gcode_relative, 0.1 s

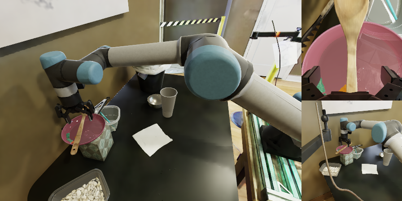R 835 260 179, 0 0 -100, -84 -54 0, 85. Camera 346 562 637, 33 -73 -60, -92 -39 -3

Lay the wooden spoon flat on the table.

G91 G1 X0.1 Y-0.1 Z0.4
